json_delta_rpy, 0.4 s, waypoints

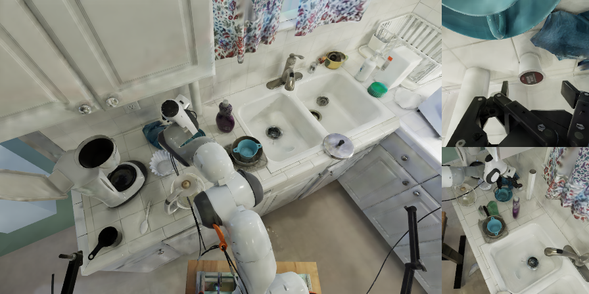R 799 389 270, 54 12 -84, -21 98 0, 75. Camera 67 134 1205, 51 2 -86, 2 -100 -1

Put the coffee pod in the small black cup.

{"arm": {"position": {"x": 20.3, "y": 5.7, "z": -29.6}, "rotation": {"roll": 0.1, "pitch": 0.0, "yaw": -4.5}, "grip": 0.91}}
